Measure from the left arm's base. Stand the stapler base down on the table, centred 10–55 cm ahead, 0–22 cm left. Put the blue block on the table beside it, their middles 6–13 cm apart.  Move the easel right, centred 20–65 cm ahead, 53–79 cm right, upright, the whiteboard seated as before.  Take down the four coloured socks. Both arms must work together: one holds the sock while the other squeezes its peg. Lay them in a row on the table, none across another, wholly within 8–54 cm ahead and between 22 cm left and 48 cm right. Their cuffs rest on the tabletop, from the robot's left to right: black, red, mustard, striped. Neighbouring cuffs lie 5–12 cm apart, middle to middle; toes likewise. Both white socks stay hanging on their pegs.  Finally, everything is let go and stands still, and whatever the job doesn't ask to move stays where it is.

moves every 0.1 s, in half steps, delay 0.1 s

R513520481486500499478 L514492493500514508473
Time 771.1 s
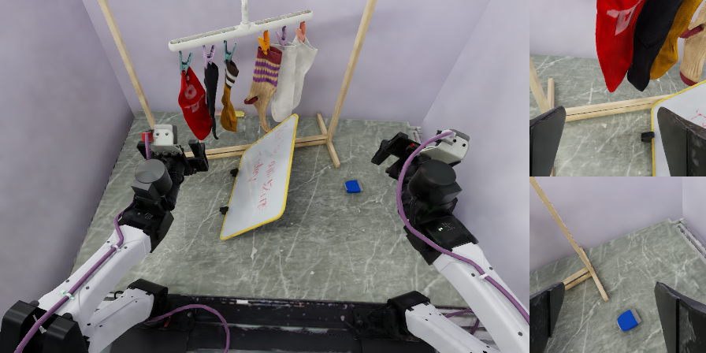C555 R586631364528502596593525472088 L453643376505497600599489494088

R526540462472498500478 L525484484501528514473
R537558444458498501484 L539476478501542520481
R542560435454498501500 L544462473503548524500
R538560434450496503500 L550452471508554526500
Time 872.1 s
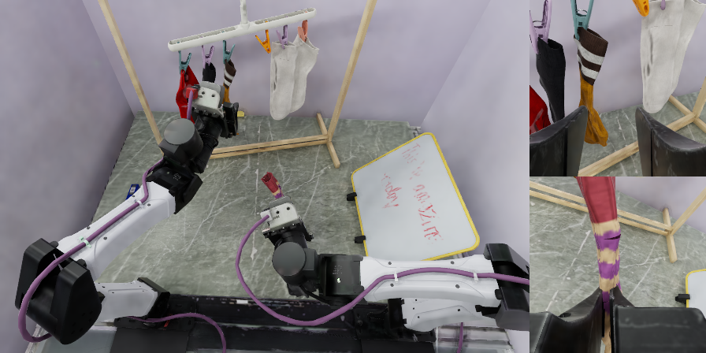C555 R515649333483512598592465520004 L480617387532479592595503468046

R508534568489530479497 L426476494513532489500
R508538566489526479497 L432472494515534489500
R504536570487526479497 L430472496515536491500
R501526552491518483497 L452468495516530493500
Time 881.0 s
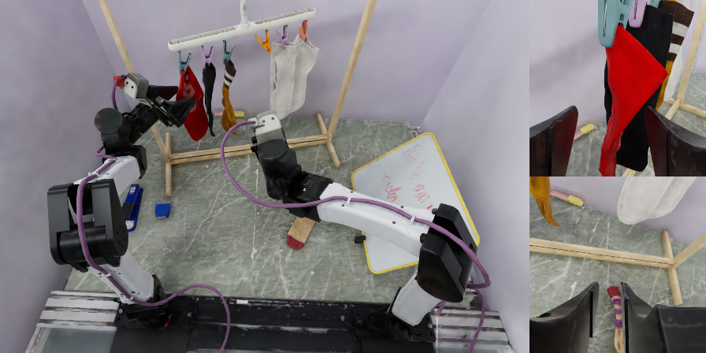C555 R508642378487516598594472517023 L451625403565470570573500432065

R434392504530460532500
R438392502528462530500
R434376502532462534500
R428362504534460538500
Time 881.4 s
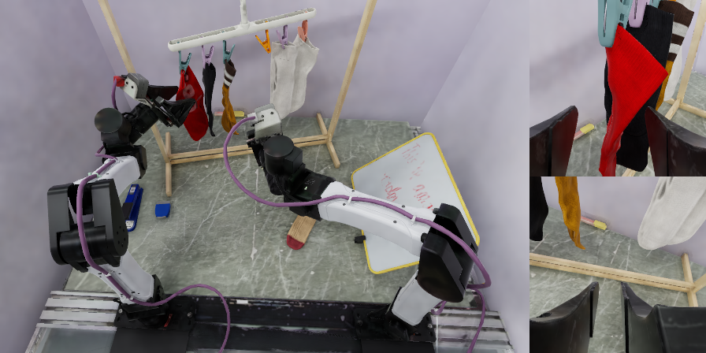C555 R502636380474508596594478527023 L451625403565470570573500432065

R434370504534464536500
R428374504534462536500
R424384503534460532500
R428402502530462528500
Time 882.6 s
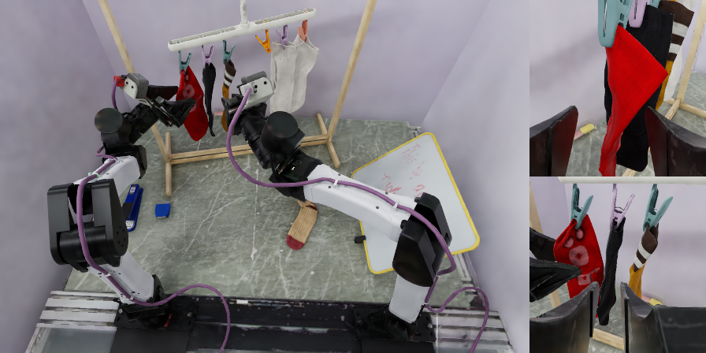C555 R482610384450476583586496551023 L451625403565470570573500432065

R463444490521478519500
R467442488521478519500
R469440488521480519500
R471442488519480517500
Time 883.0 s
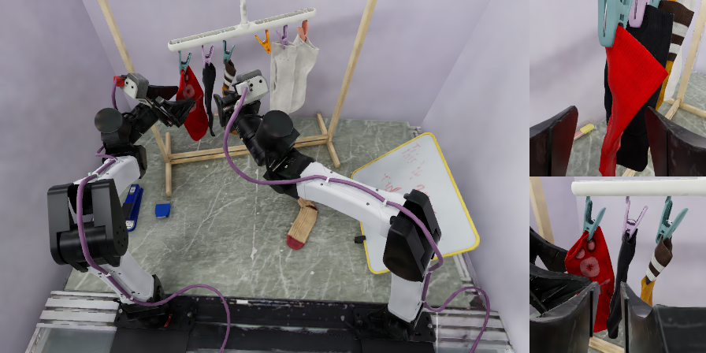C555 R477608385447470579583498555023 L451625403565470570573500432065

R473444488519480517500
R479450487517482515500
R485454485517484513500
R487458485515486511500
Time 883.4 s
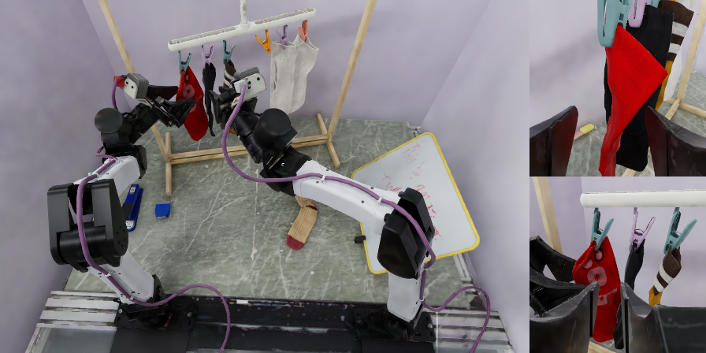C555 R475607385445467577582499558023 L451625403565470570573500432065

R489458485515486511500
R489458485515486509500
R489458485515486509500
R491462487515488509500
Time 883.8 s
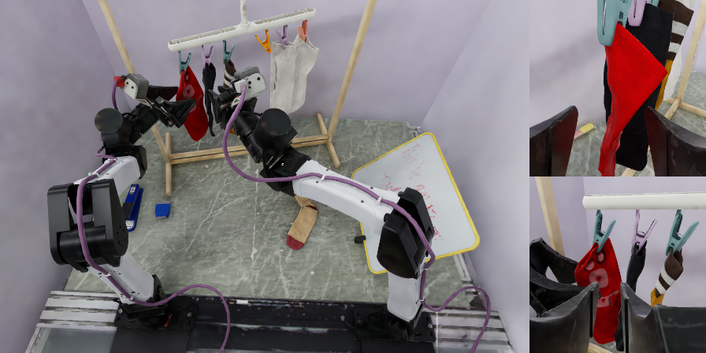C555 R474605385444466576581500559023 L451626403565470570573500432065

R493472488510492507500
R496484492506494506500
R496496498
hold
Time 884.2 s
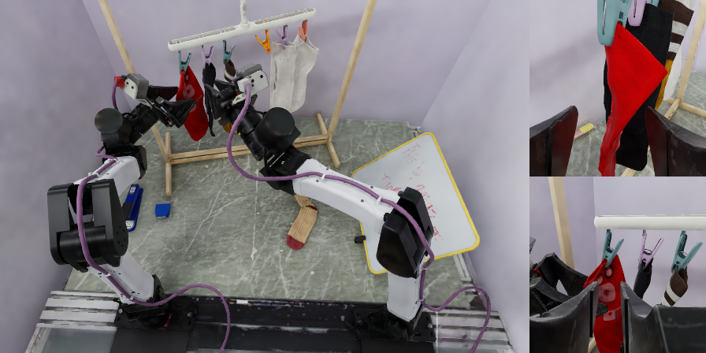C555 R473601383443459571578500563023 L451626403565470570573500432065

R500504502
R502504502
R502504502
R502504502
R502504502
R502504502
R502504502
R502504502
R502504502498502498525 L500500500500500500460
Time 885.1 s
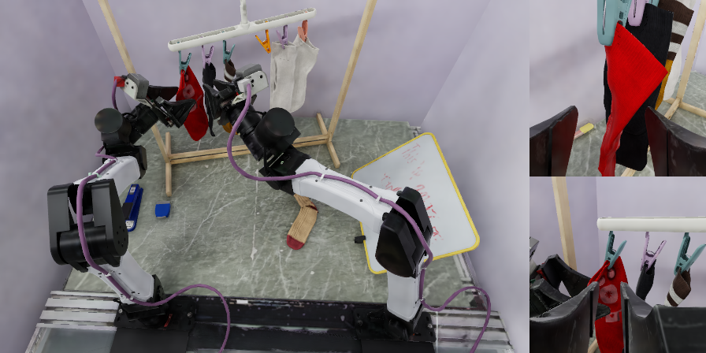C555 R473601383442458570577500563023 L451626403565470570573500432065

R502504500500502498525 L500498500500500500460
R500504500500502498518 L500500500500500500460
R500504502 L500500500500500500472
R500504502 L500500500500500500477
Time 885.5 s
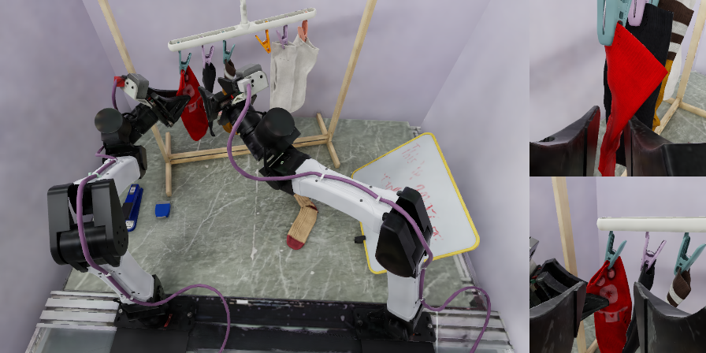C555 R473601383442458570577500563048 L451626403565470570573500432016

R500504500 L500500500500500500491
hold
hold
hold
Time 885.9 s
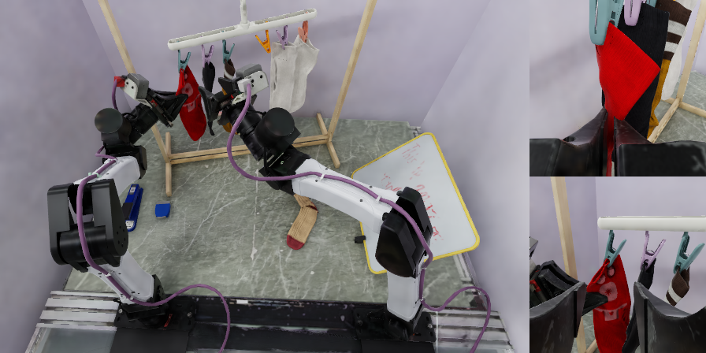C555 R473601383443459571578500563048 L451626403565470570573500432004

L507498484500490500496
L516498469500480500496
L522494459500474500496
L520476459504470502496
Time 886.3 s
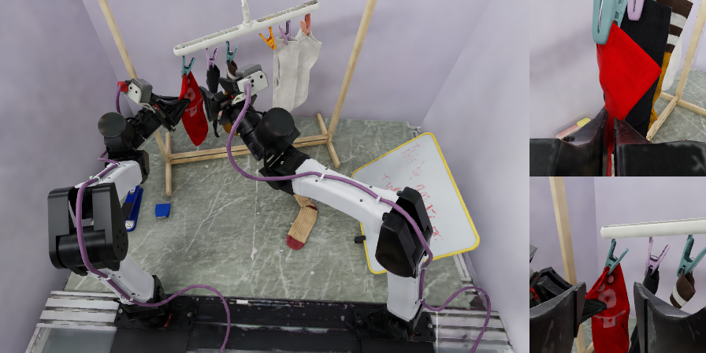C555 R473601384443459571578500563048 L454629400563472572575498434004

L508470471506468502496
L495484488504474502496
L492496496500476500496
L492502498498478500496
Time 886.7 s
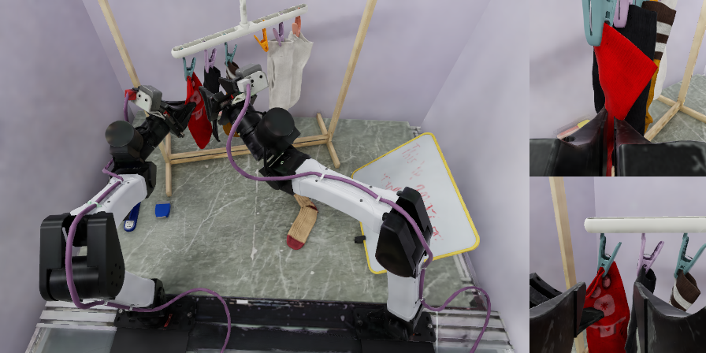C555 R473601384443459571578499563048 L458625394557470577580500440004

L498502492498480500496
L501492486502482502496
L499486484504482502496
L497486486504480502496
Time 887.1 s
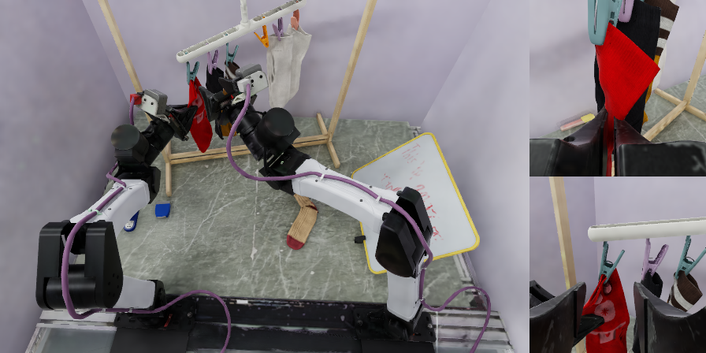C555 R473601384443459571578499562048 L459627393551472581584499446004

L495488490504484500496
L494490496502488500496
L490490501502490502496
L490492501502494502496
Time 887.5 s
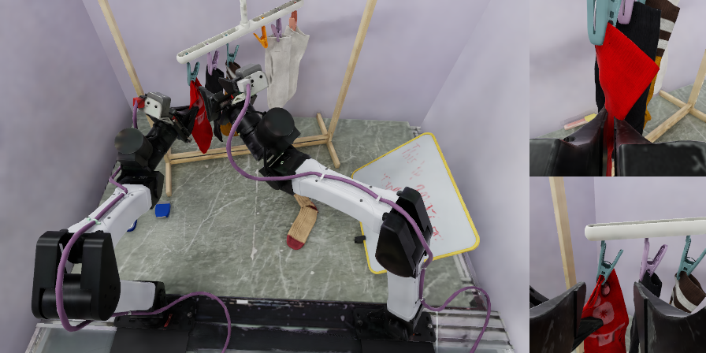C555 R473601384443459571578499562048 L460626392547472584587499451004

L494490498504494502496
L494488498
L496488498
L498490496
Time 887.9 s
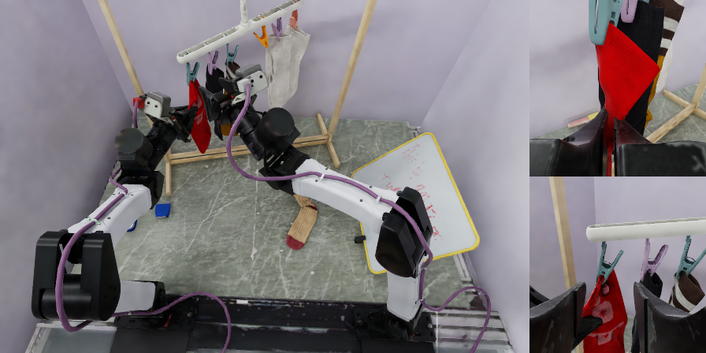C555 R473601384443459571578499562048 L459626392546472584588499452004

L500492496
L500496498
hold
hold
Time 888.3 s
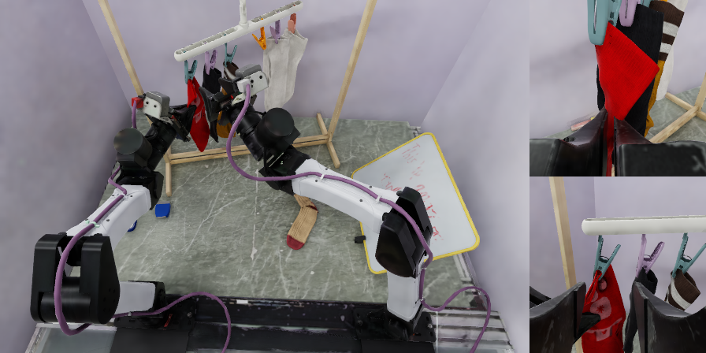C555 R473601384443459571578499562048 L458625392545471585589501454004

hold
hold
hold
hold
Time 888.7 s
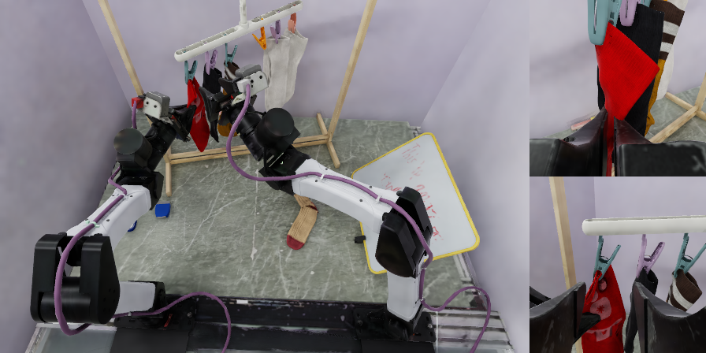C555 R473601384443459571578499562048 L458625392545471585589501454004

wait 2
R481496523502492504500
R464492542506486506500
R455490551506482508500
R453492555506482508500
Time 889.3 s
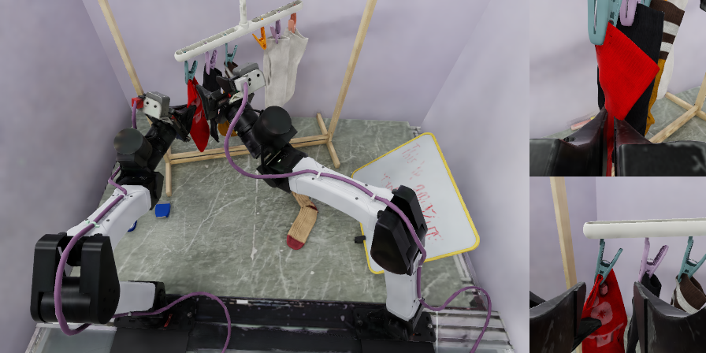C555 R470601386442457569577499564048 L458625392545471585589501454004

R461494544504484506500
R464482532504486506500
R471478522504486506500
R477482519502490506500
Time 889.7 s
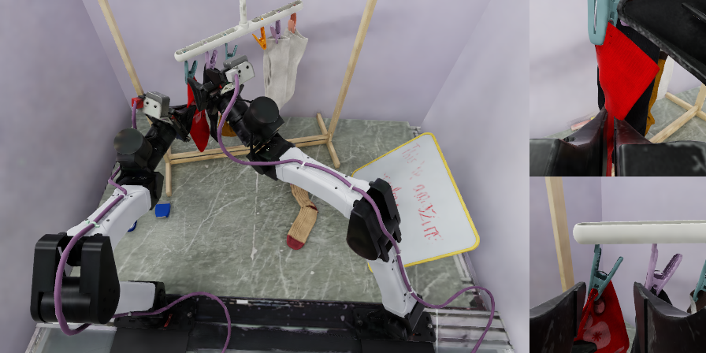C555 R465603394440456566574499567048 L458625392545471585589501454004

R483488519502492504500
R485494519500494504500
R485496519
R487496519
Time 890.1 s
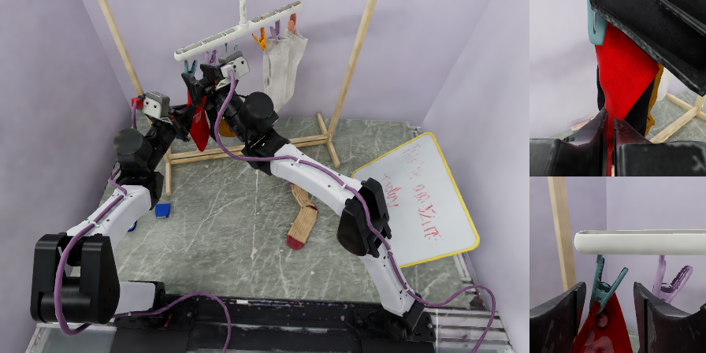C555 R461602396438454564572499569048 L458625392545471585589501454004

R487492519
R491492517
R497492512
R500494508
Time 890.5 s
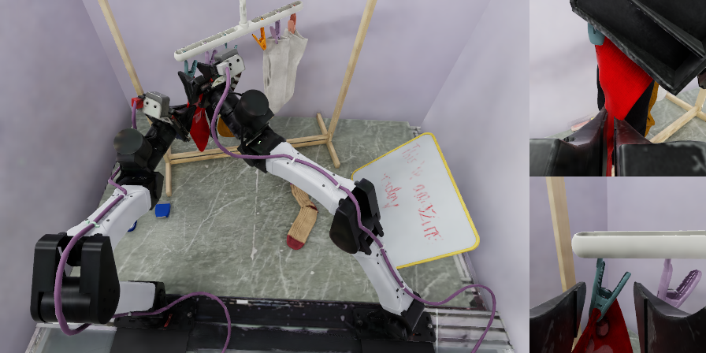C555 R459602398438454564572499569048 L458625392545471585589501454004

R502492506
R502490506
R502490506
R504490506
